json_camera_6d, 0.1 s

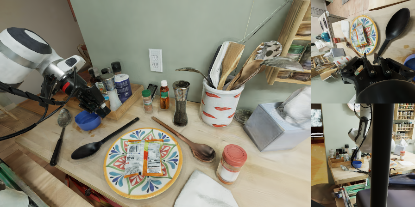R -185 34 522, 69 69 21, -61 41 68, 35. Camera 449, -8 -81 -59
{"arm": {"position": [-0.185, 0.034, 0.522], "rotation": [-0.388, 0.595, -0.704, -0.611, 0.406, 0.680], "gripper": 0.035}}

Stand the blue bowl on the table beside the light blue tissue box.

{"arm": {"position": [-0.234, 0.014, 0.545], "rotation": [-0.383, 0.648, -0.658, -0.826, 0.080, 0.559], "gripper": 0.035}}
